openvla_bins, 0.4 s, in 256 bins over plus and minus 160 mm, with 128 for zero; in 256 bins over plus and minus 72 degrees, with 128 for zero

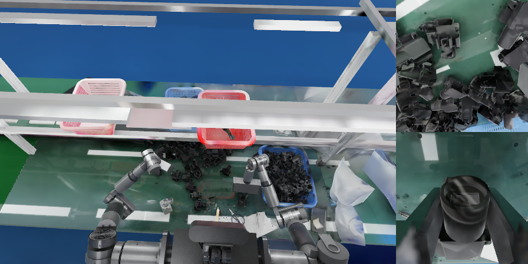R 268 393 1393, -3 77 64, 99 9 -6, 24. L -192 216 1368, 15 38 91, -87 -39 31, 80. Camera 1424, 0 -57 -82

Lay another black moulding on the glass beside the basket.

130 133 138 127 130 129 144 128 128 128 128 128 128 255
